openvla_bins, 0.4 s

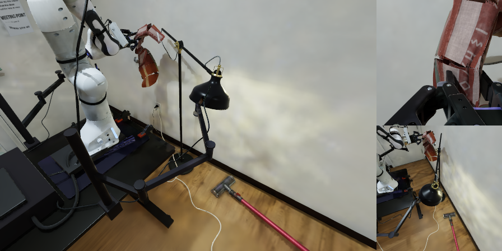R -330 -576 1240, 64 -53 56, 53 83 18, 36. Camera 710, 0 -76 -65

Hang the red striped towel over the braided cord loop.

131 132 137 128 126 117 0
